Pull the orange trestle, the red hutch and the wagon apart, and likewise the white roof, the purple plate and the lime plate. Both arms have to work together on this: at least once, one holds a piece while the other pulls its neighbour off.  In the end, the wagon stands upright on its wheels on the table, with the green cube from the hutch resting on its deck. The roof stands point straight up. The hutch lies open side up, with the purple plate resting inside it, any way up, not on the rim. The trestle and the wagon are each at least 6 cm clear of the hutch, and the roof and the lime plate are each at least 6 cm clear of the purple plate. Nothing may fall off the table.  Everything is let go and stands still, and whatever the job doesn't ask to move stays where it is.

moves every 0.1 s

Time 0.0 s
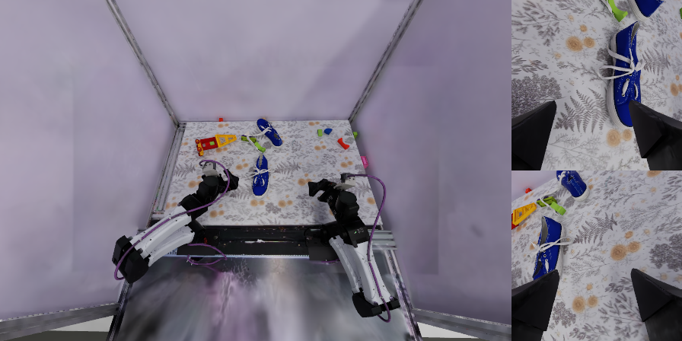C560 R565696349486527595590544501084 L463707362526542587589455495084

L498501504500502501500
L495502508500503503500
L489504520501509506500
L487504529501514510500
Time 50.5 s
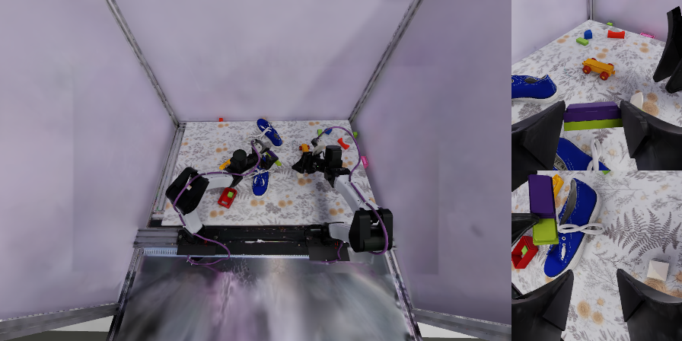C560 R544704377434547559574554540051 L517696392583501556556498417063

R463470488488484529500
R463476497492488522500
R468481506497492514500
R473484508500495509500
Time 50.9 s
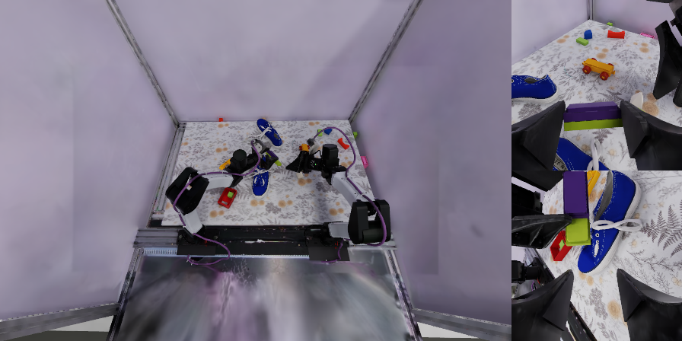C560 R535702376421539548559570539051 L517696392583501556556498417063

R483483508502497506500
R491483508503498505500
R495484507502499504500
R496485506502499503500
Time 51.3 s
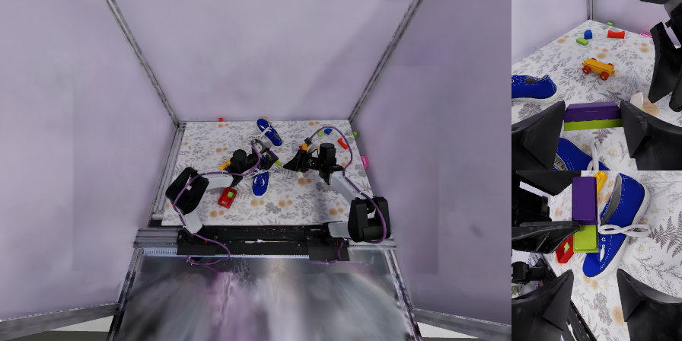C560 R533701376420537547557572540051 L517696392583501556556498417063

R496487505501499503500
R497487505502498502500
R497489503501498502500
R498493501
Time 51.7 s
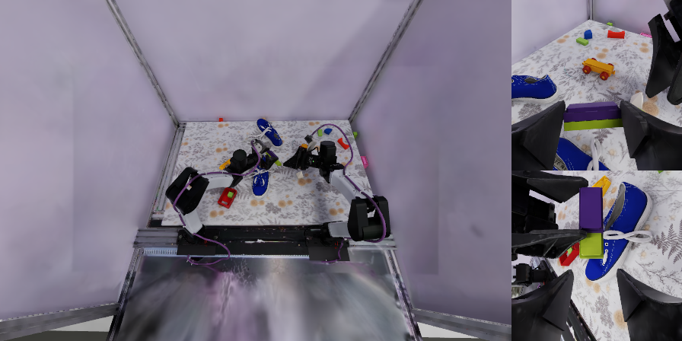C560 R532698378419535548556572542051 L517696392583501556556498417063

R499498498
R500501498
R500501498
R500502499
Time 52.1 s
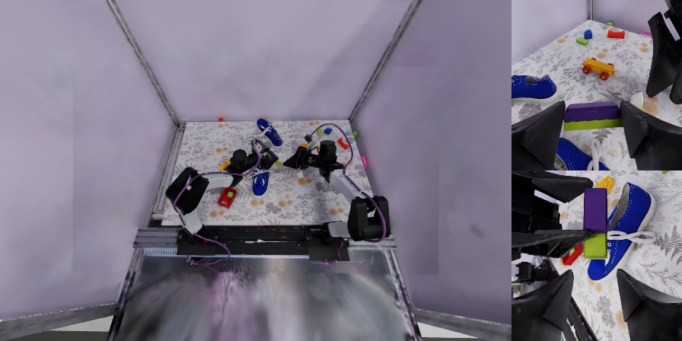C560 R532698378418534547554572543051 L517696392583501556556498417063

hold
hold
hold
hold
hold
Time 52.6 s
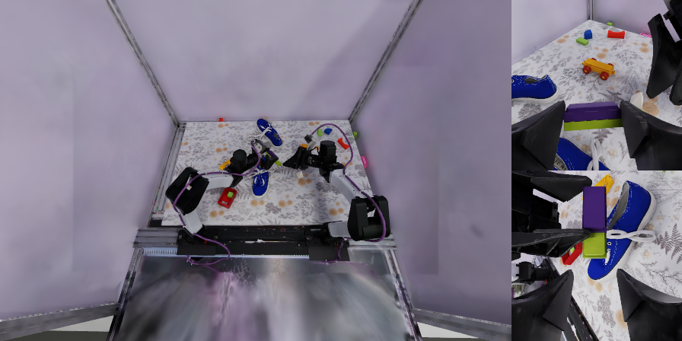C560 R532698378418534546554573542051 L517696392583501556556498417063

hold
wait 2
R496501502
R492503504
R486506507500500499500
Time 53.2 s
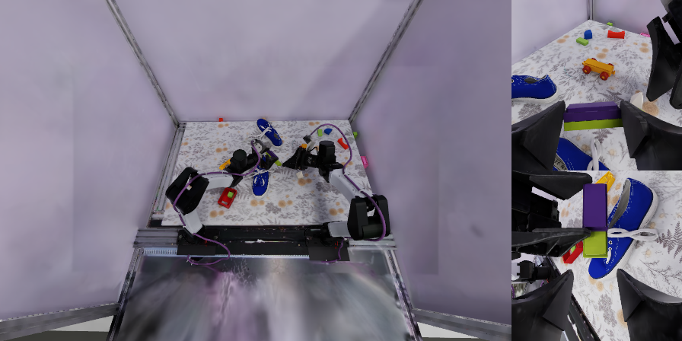C560 R530699377418535545554573541051 L517696392583501556556498417063

R482507511
R483505514502502498500
R486503516504503499500
R491501516504504499500
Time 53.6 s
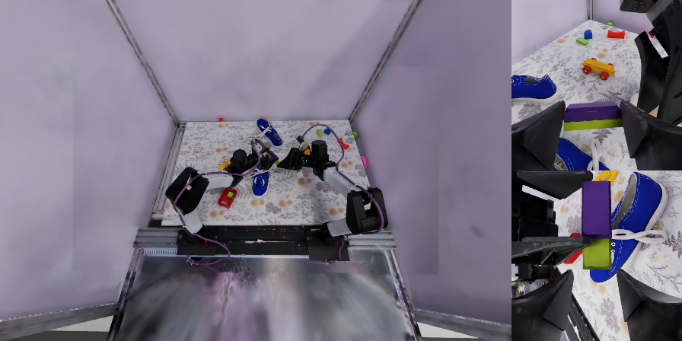C560 R525702378417537542554574541051 L517696392583501556556498417063

R494500515505504500500
R497498512504504500500
R499496510504503500500
R500496509504503500500
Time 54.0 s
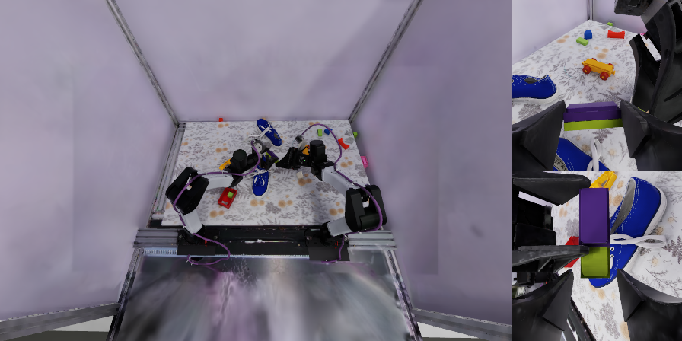C560 R523703380418537543554574540051 L517696392583501556556498417063

R500496508504502499500
R500497507504502499500
R500497507504502499500
R501499505503502499460
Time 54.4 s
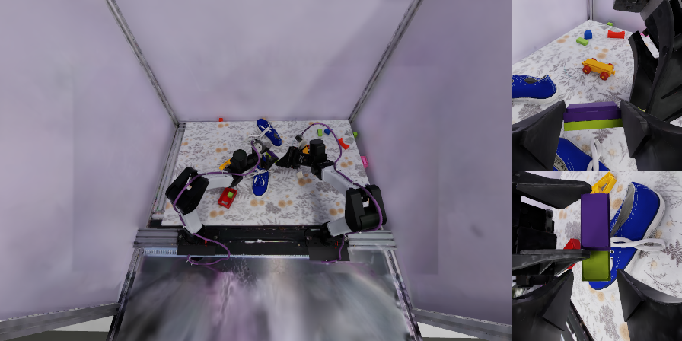C560 R523702381418537544555573541046 L517696392583501556556498417063

R501499504502502500460
R501500503502501500460
R500499501501500500469
R500499501501500500469
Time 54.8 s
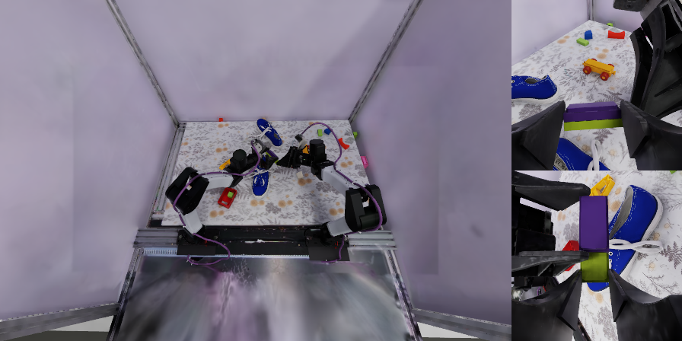C560 R523702382419537545555572541031 L517696392583501556556499417063

R500499501501501500469
R499501500
R498503499
R495507495
R493512491 L501502499
R491516487 L502502498
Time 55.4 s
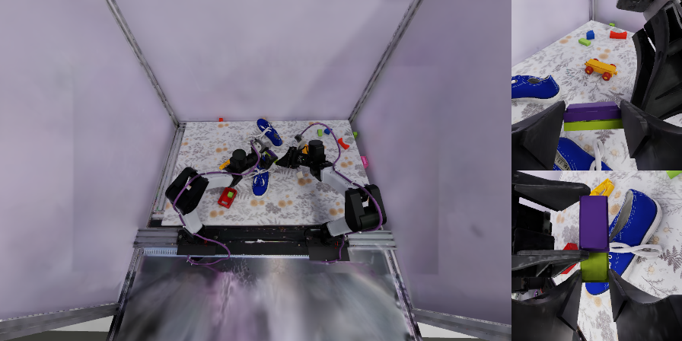C560 R522703382419535547556571543031 L516696393582501557557499418063

R490519483 L503501497
R490520481497499500490 L503500497
R493520481497500500490 L503499497
R508517488498504496490 L502499499
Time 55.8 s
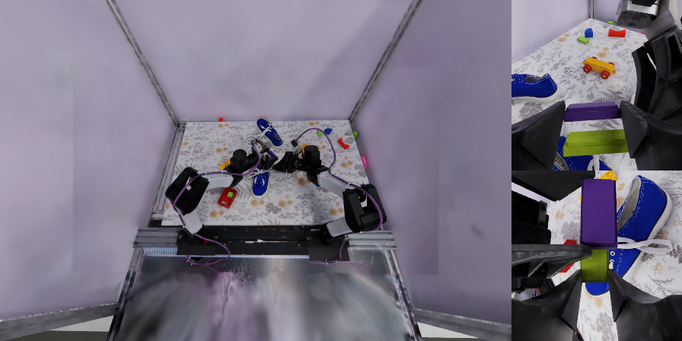C560 R519707378419536547556571543031 L517696392583502556556499417063

R520515492499507493490
R545511498502514486490
R566510501503519480490
R586514504504524474490
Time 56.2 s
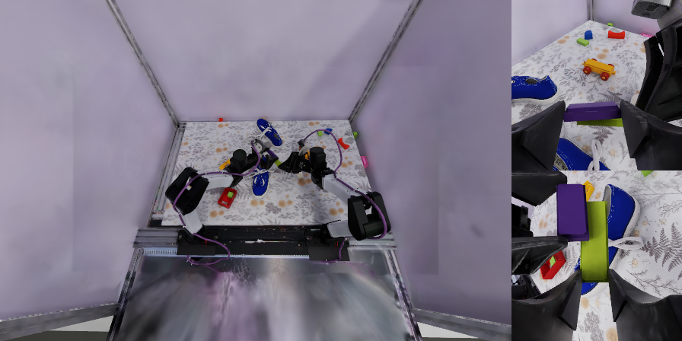C560 R530707381430540559568563538031 L517695392583500556556499417063

R594521503502526470490
R599525504502528468490 L499507500
R599530500499528467490 L499507500
R598532498498528467490 L492506499496498502490
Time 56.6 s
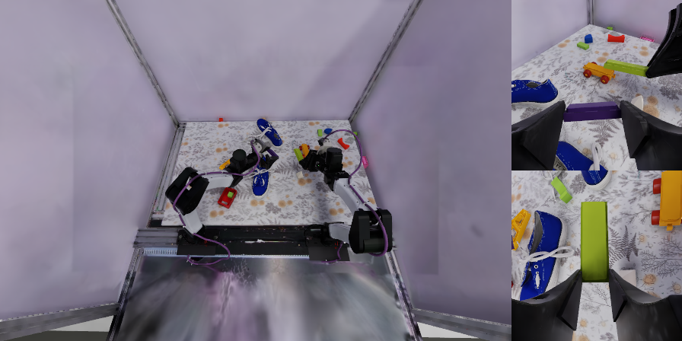C560 R558708387463548580590539518031 L517694392583499556556500417063

R598530498498528467490 L486505498495497502490
R591530497499526469490 L466501494490492502490
R585529497500524471490 L448496490486487502490
R563540498500518477490 L425491487481481502490
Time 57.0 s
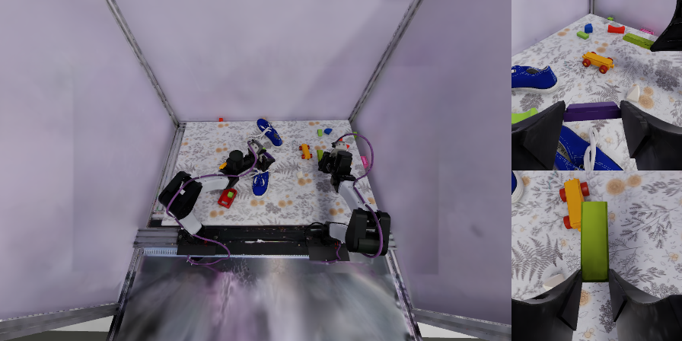C560 R584714388500552586599513493031 L510694389581505558558494419063

R545552499500513483490 L411490488477476502490
R525560497499507489490 L403505488470471503490
R515557496500503493490 L401522485463468505490
R510537499503502495490 L406540483458466506490
